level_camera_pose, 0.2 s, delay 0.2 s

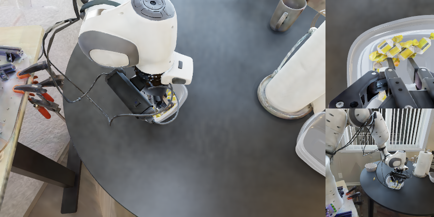R -21 566 304, -2 100 1, -64 -2 77, 25. Camera 587, 1 89 46, 100 -1 0
R495641326498600501436498577025

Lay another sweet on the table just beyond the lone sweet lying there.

R496642326500600500436500577024
